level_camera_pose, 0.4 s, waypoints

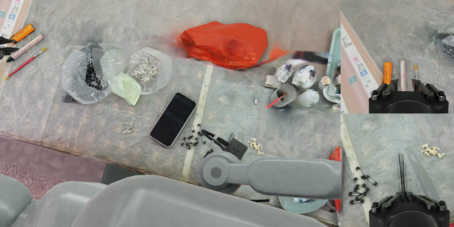R 144 1087 80, 11 98 17, 84 0 -54, 6. L -466 1028 413, 45 81 37, 63 0 -78, 32. Camera 1099, 0 98 20, 100 0 0
R536772270511598517584500446006 L384757353545581537563500422032

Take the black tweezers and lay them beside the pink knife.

R528757279503595530596505474000 L419741342551585514520504402033
